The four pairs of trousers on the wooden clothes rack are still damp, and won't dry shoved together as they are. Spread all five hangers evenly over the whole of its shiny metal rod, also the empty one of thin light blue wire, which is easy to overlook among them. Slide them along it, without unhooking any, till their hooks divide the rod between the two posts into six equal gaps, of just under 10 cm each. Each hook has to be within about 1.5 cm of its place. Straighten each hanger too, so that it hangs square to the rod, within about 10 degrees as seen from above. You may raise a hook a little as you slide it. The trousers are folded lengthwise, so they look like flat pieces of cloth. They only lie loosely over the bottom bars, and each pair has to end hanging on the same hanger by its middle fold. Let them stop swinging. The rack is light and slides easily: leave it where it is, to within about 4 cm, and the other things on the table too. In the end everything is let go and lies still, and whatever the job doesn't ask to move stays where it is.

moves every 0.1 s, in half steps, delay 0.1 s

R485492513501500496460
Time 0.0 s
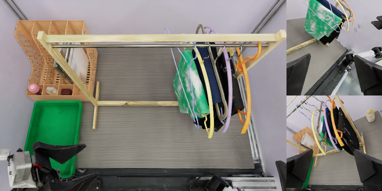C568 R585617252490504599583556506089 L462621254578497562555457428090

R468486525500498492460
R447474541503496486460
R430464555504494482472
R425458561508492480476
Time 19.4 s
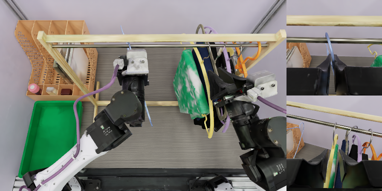C568 R544607310470487594595493529023 L484612326496490599600502504004

L436502497500506500497
L436502497500508500497
L449502495500510500497
L441502496500506500497
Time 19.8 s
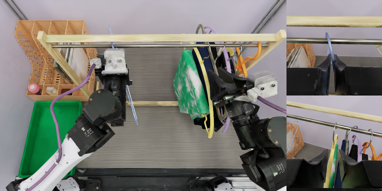C568 R544607310470487594595493529023 L473612326496491599600502504004

L449502495500506500497
L457502495501510499497
L466502495501506499497
L474502495501506499497
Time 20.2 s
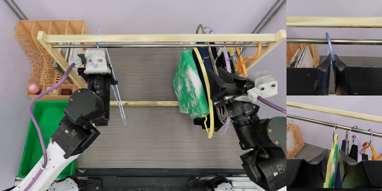C568 R544607310470486594595493529023 L464612326496491600600502504004

L482502496501506499497
L482500496501506499497
L476502496
L477502495
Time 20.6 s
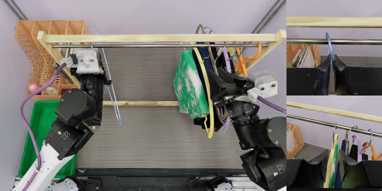C568 R544607310470486594595493529023 L461612326497491600600502503004

L486502495
L487502496
L487502496
L484502496
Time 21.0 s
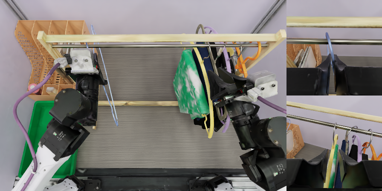C568 R544607310470486594595493529023 L459612326498491600600502502004

L487504496
L493504496
L499504496
L499502496
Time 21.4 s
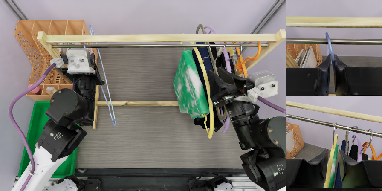C568 R544607310470486594595493529023 L458612326498491600600502502004

L499502496
L500502497
hold
hold
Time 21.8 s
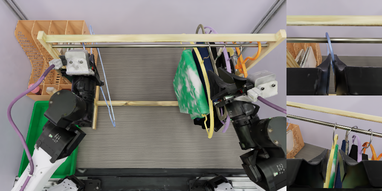C568 R544607310470486594595493529023 L457612325499491600600502501004

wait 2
R496502510 L501496501499504501497
R493506519 L501492501
R485512541 L503490500499510504497
R480514558 L504490499497514506497
R480510553 L503490497497512506497
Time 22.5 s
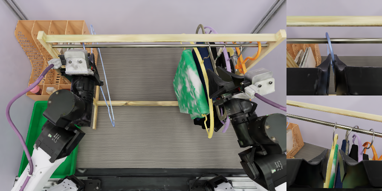C568 R543609314470488595595493529023 L457612326502490600600502498004

R481508548 L504492496497514506497
R485498538506500503500 L504492493499514507497
R487494534509500503500 L506492494499514507497
R487498534507500504500 L506492494499512507497
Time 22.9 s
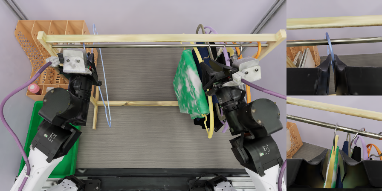C568 R540612321470489595595493529023 L457612326507491599600504493004

R491496527506500503500 L506492494500510506497
R492496523506500503490 L506492494499512507497
R493496521504500501490 L506492494499514507497
R491496521506498503492 L505492491499516510497
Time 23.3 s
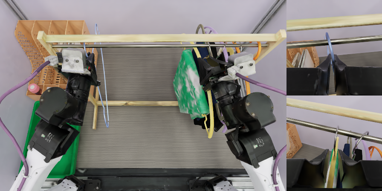C568 R539612324471489595596493529015 L458612326512492599599505488004

R492496517 L505492491499514507497
R495492511506498503500 L507494493499514510497
R494490506 L507496493499516510497
R496492504504500501495 L507500493499516510497
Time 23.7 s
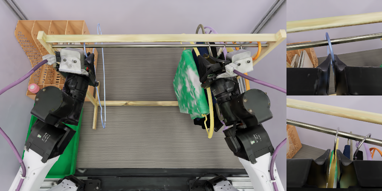C568 R539613326471488595596493529014 L458612326517492598598506483004

R496494504504500501495 L507504493499516510497
R496494504504500501488 L507504493499510510497
R496494504504500501492 L507504493500508508497
R497498503 L506504494500504508497
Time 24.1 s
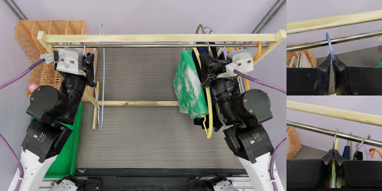C568 R539612326471487595596493529004 L458612326522492597597507478004

R497498503 L504504496499504507497
L503504497499502507497
L504504499499502507497
L503504497499502507497
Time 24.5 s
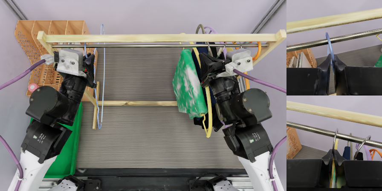C568 R539612326471487595596493529004 L458612325523492597597508477004

L504504499
L504502499
L503502500
L501502499
